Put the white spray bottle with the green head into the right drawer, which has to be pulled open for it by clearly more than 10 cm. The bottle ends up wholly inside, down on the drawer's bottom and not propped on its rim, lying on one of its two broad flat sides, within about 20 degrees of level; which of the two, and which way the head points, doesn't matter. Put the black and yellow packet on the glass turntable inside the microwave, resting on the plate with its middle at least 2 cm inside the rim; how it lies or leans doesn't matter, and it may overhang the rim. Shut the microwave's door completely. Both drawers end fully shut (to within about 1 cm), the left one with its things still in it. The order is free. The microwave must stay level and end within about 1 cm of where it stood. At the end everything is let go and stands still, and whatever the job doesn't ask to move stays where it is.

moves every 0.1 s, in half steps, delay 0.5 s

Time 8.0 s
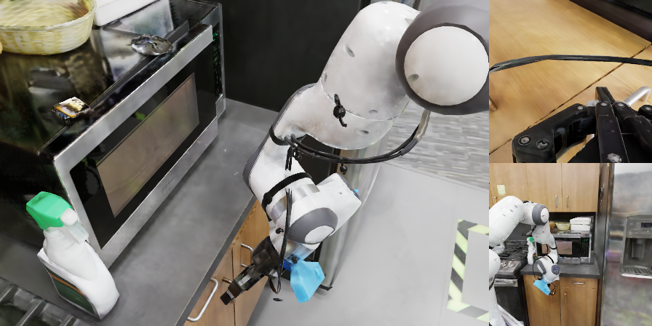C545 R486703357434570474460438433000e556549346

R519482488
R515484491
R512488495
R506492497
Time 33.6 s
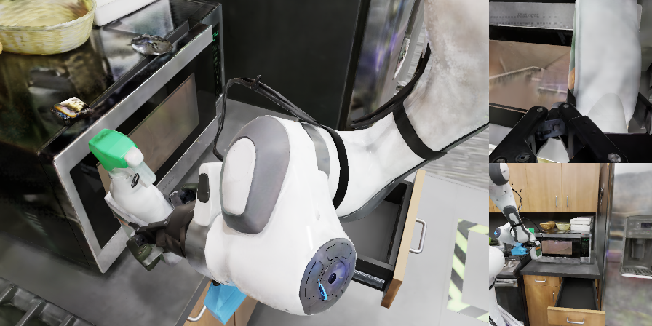C545 R461624354441550563437519425057e579509306

R657580656505534429490e474536563
R670582643499532428490e476538565
R681580628493532424490e480540562
R687578609489530425490e482540562
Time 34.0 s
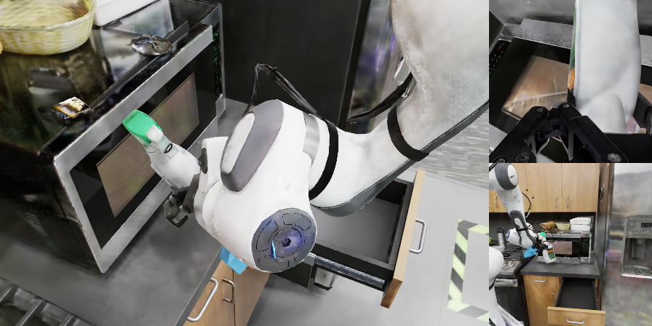C545 R472631377461553575432538438057e575512313

R691574590483530425490e484540560
R689570570477528430490e487540555
R684564555474526432490e489538553
R677556540470524437490e493536549
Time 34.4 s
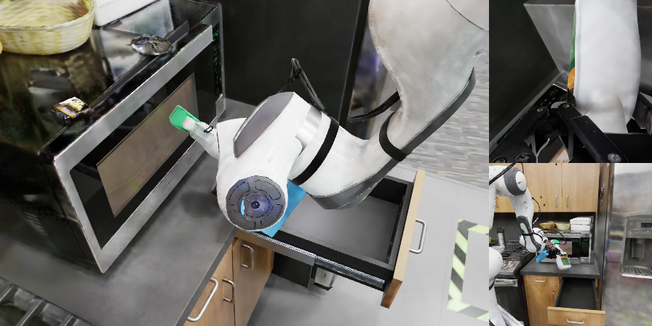C545 R497643405497557582441565453057e571517323

R665550525468524443490e494534545
R650542514469522449490e496532539
R631536504472520456490e497528534
R610528498474516462490e499524528
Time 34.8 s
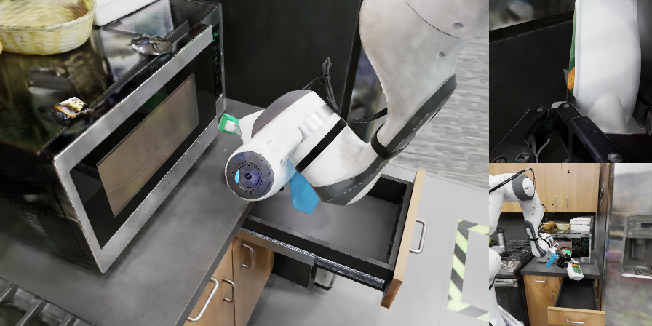C545 R522652418526557578457579456057e569522330

R590520492477514470490e498518522
R565512490482510478490e500514516
R545506490486508483490e501508510
R531502489491506487490
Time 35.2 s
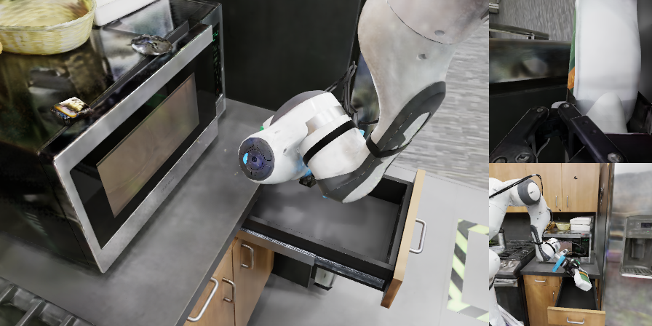C545 R546660424550556566474582449057e568527337

R527500487493506489490
R527500487493506491490
R527500487493506491490
R527500487493506491490
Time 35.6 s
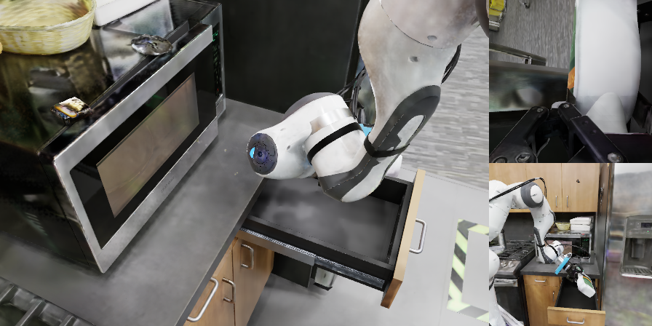C545 R558664425561555557482580443057e568530340

R521500490495506492490
R515502493498504496490
R508502495
hold
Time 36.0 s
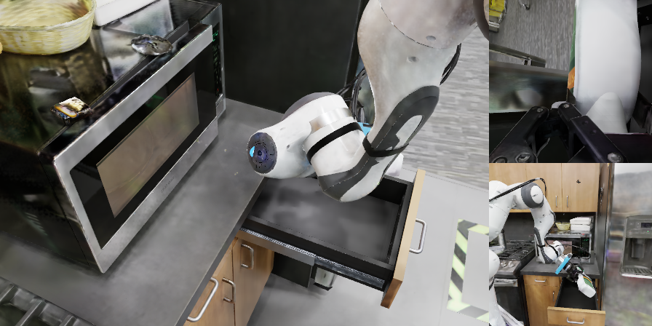C545 R559664426562555557483580442057e567530340

hold
hold
hold
hold
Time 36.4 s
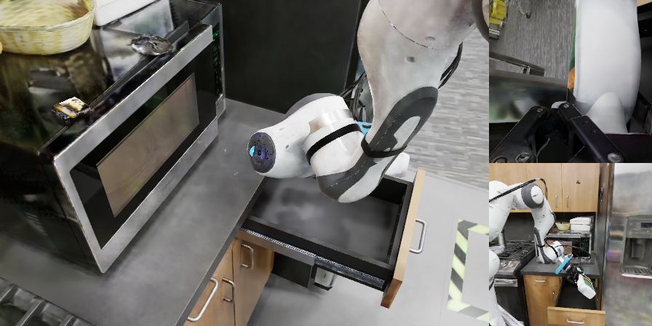C545 R562664424565553554484579441057e567531341

hold
hold
hold
R496524502
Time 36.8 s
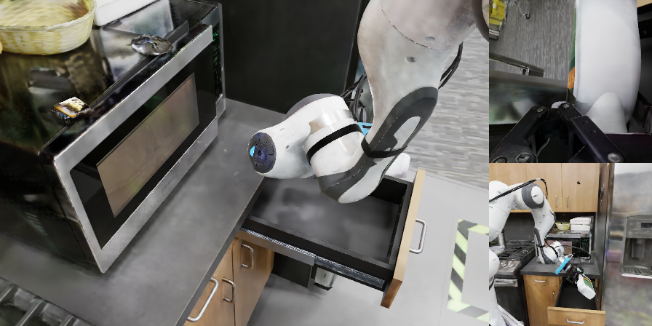C545 R562664424566554553484579440057e568531341

R490550503500498502490
R488578505
R485598509
R485610511
R483616516504494504490
R484616518505494506490
R485616515505494506490
R485604515503494506490
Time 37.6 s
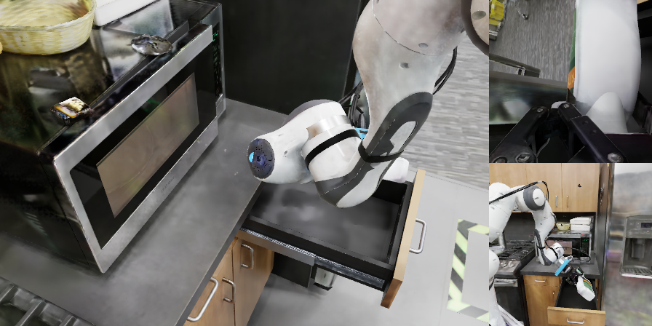C545 R562669423566554552484578440057e566534343

R487592515502494504490
R487574515504494504490
R489562515504494504490
R489542515505494506490
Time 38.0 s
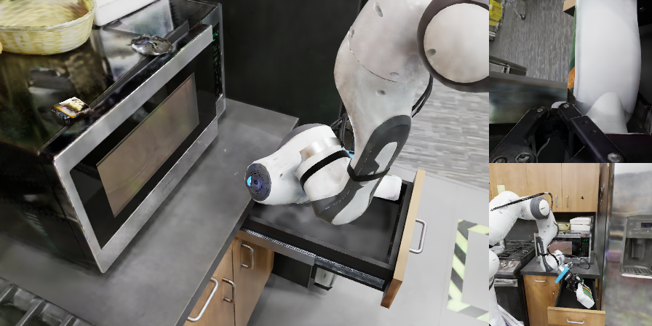C545 R562682423567553552485578440057e562543348

R491528513505494506490
R493518509503496506490
R495518507502496504490
R496518504502496504532
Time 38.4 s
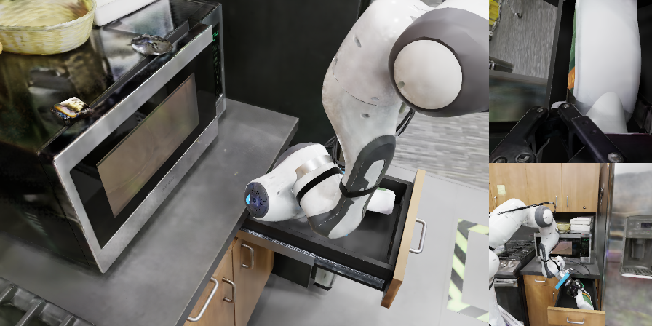C545 R562694423566554552485578439057e559553351

R496518504502496504532
R496518504502496504532
R496520500500496504524
R493516489498496504515
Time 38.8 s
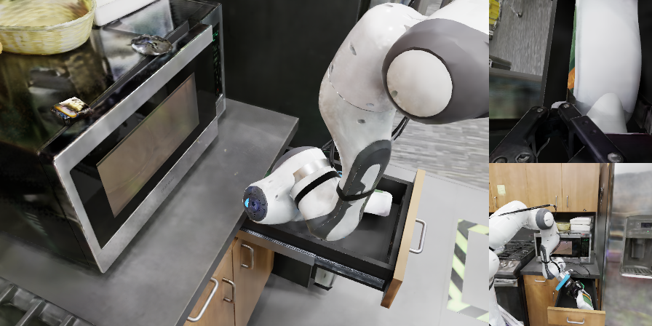C545 R561697424566553553485578440057e558556352

R488506479498498502506
R485492471
R485484465
R488478459
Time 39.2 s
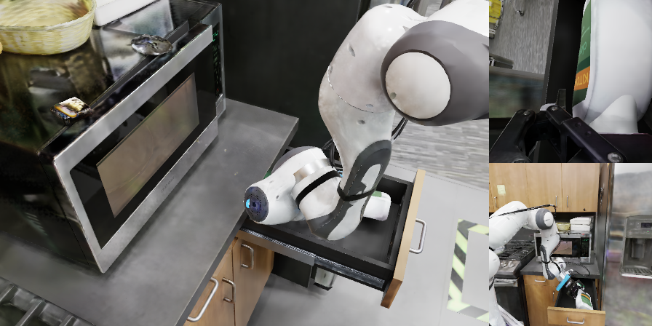C545 R561697425565553554485579441078e557556352

R492472455
R496458454
R500446456
R508422459498506498500
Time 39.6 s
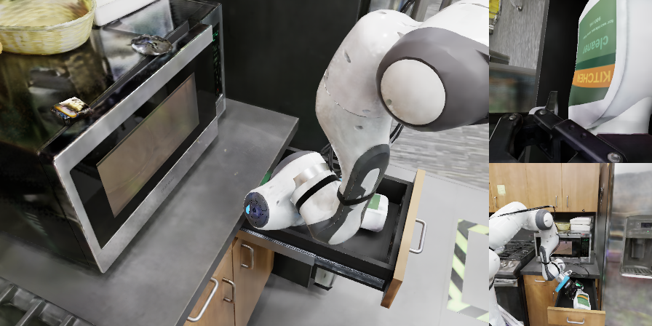C545 R559700424564554555485579441089e556557351

R516404460498508498500
R532392457492510505500
R544388452487512509500
R563396444480516518500
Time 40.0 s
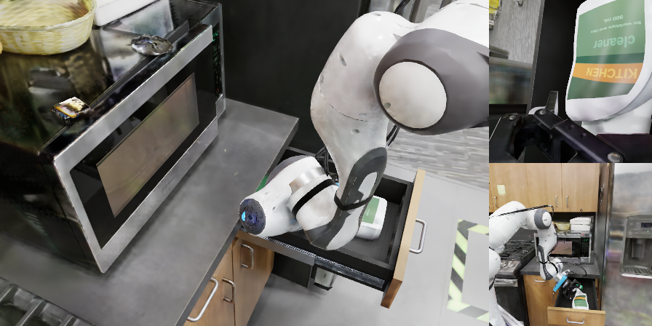C545 R555699421562554557485579441089e555555349

R575410441472518527500
R579426440471518531500
R577434441471518533500
R553452447478512522500
